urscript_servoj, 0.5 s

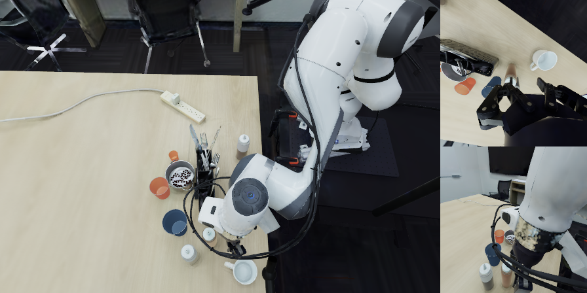R joints 29 24 26 -112 -20 140 33, 389 513 198, 11 7 -99, -54 84 0, 66. Camera 390 642 982, 6 -49 -87, -99 -12 0
servoj([0.5007, 0.4136, 0.4553, -1.9627, -0.3490, 2.4380, 0.5723])
rq_move(62)

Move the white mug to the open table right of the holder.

servoj([0.6169, 0.5185, 0.5021, -1.9785, -0.4907, 2.5780, 0.4435])
rq_move(138)
